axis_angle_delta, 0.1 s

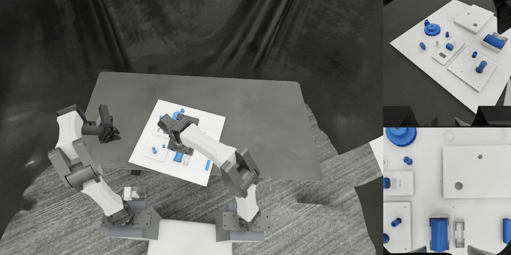R 270 29 85, 30 -8 -95, -27 -96 -1, 62. L 332 322 106, 30 -70 -65, -92 -39 1, 26. Camera -92 -14 961, 49 0 -87, 2 -100 1

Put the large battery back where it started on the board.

right position: 0.0 0.0 -0.3; rotation: -0.74 0.65 0.15 0.6; gripper: 6.2
left position: 0.0 0.0 0.0; gripper: 2.5
